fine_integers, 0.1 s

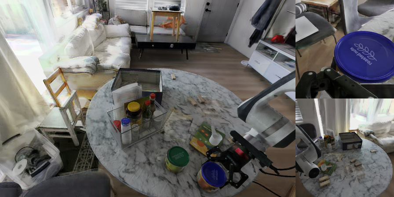R 394 91 51, 16 89 -43, 98 -18 0, 84. Camera 380 449 609, 58 -51 -63, -62 -78 6
39431,9064,5121,-16862,-14067,-10607,8445

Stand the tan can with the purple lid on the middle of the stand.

39172,9020,5437,-16806,-14070,-10553,4458
